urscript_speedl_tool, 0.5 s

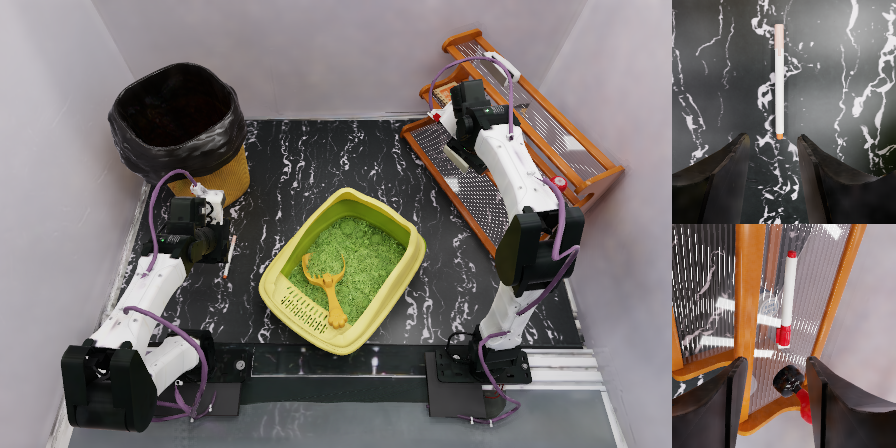R 350 733 600, 41 78 47, 63 -62 48, 43. L -285 857 430, 4 82 57, 100 1 -8, 37. Camera 956, -1 86 50, 100 1 0

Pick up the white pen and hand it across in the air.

speedl(in_tool([0.009, -0.015, 0.000, 0.12, -0.22, -0.25]), a=5) # right
rq_move(124) # right
speedl(in_tool([-0.054, 0.006, 0.053, 0.00, -0.01, 0.00]), a=5) # left
rq_move(148) # left
